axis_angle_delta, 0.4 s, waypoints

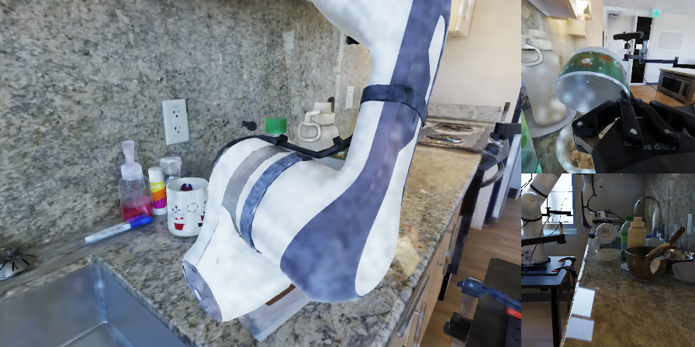R 362 -37 138, -12 -99 4, -99 12 2, 6. Camera 207 445 330, 62 -72 -32, -76 -65 0

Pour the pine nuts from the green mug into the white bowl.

position: -0.6 0.0 0.0; rotation: -0.08 0.56 -0.83 0.8; gripper: 0.0
